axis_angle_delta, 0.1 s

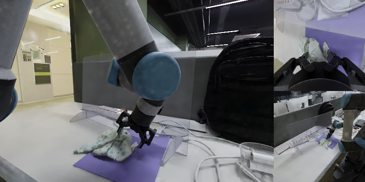R 431 -83 47, 11 49 -86, 13 -87 -48, 83. Camera 14 -324 295, 88 45 -13, 45 -89 1

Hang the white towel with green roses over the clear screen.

position: 0.3 0.2 -0.2; rotation: 0.32 -0.83 -0.46 2.2; gripper: 8.3
